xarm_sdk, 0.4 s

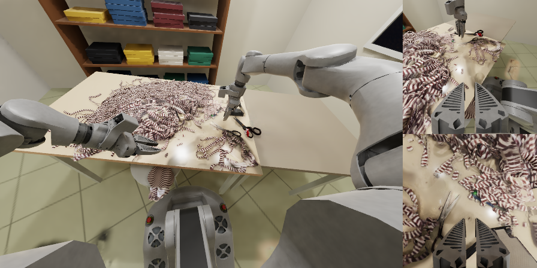R 624 -292 33, 2 7 -100, 95 -31 0, 29. L 359 123 124, 26 -59 -77, -91 -40 0, 29. Base. Head -10 51. Camera 47 13 592, 61 -16 -77, -15 -98 9
right.set_servo_cartesian([623.7, -291.5, 32.8, -179.9, -4.0, 72.1])
right.set_gripper_position(207)
left.set_servo_cartesian([358.8, 122.9, 124.5, 179.8, -40.0, -66.1])
left.set_gripper_position(207)
base.move(0.0, 0.0, 0.0)
head.move(-10.3, 51.3)

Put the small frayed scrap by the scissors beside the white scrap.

right.set_servo_cartesian([626.1, -268.4, 38.6, -183.3, -1.1, 93.7])
right.set_gripper_position(216)
left.set_servo_cartesian([358.8, 122.8, 124.5, 179.9, -40.0, -66.1])
left.set_gripper_position(212)
head.move(-10.3, 51.2)
